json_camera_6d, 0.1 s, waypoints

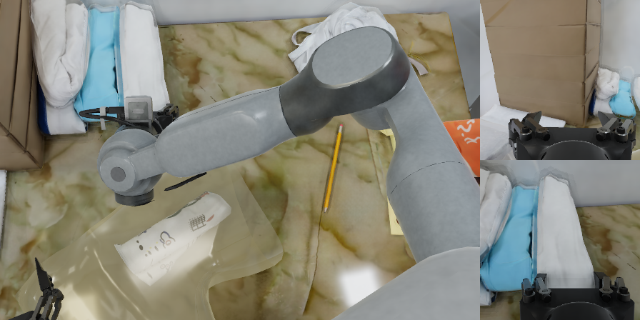R -174 -104 1109, -8 -36 93, 100 -4 7, 67. L -344 167 846, -38 -74 55, 92 -36 16, 89. Camera 1056, 0 -35 -94
{"right": {"position": [-0.174, -0.104, 1.109], "rotation": [-0.010, -0.933, -0.359, 0.997, -0.036, 0.067], "gripper": 0.067}, "left": {"position": [-0.344, 0.167, 0.846], "rotation": [-0.080, -0.567, -0.820, 0.920, -0.358, 0.158], "gripper": 0.089}}

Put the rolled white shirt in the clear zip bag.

{"right": {"position": [-0.137, -0.117, 1.092], "rotation": [-0.197, -0.937, -0.289, 0.969, -0.230, 0.086], "gripper": 0.027}, "left": {"position": [-0.344, 0.167, 0.846], "rotation": [-0.080, -0.567, -0.820, 0.920, -0.358, 0.158], "gripper": 0.089}}
